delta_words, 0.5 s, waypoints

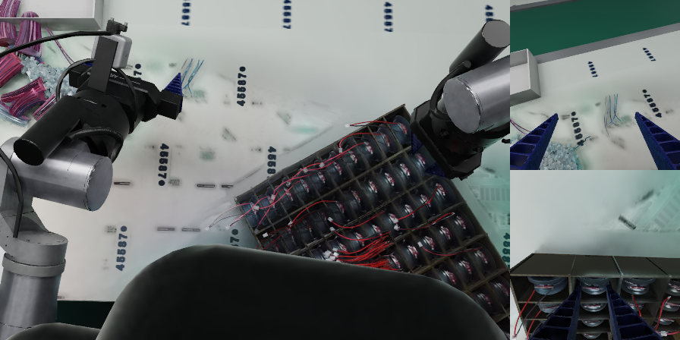R 276 838 187, 2 100 -2, 55 -3 -84, 35. L -172 779 323, 25 60 76, 95 0 -32, 103. Camera 895, 0 98 20, 100 0 0

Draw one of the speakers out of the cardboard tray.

R left 3 up 1 away 3 tipnear 6 tipright 4 close 12
